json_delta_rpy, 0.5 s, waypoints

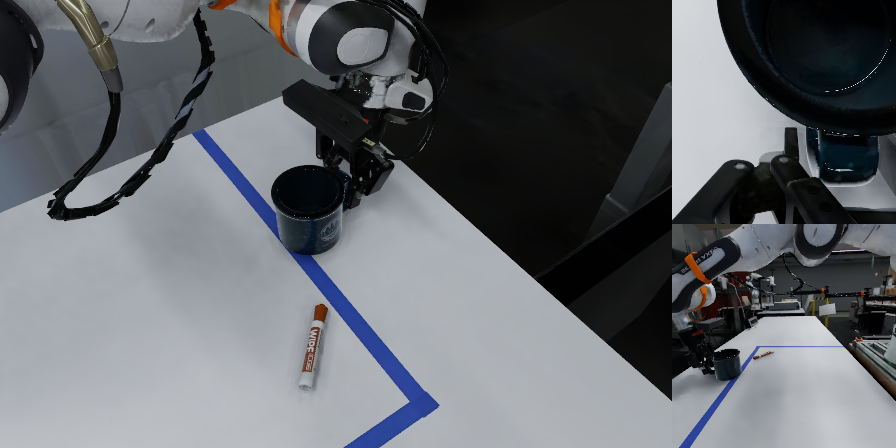R 718 16 35, -25 -3 -97, -15 99 1, 50. Camera 367 -493 674, 36 54 -76, 83 -56 0

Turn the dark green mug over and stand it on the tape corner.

{"arm": {"position": {"x": 0.6, "y": 0.3, "z": -1.4}, "rotation": {"roll": -0.4, "pitch": 0.1, "yaw": 0.8}, "grip": 0.12}}
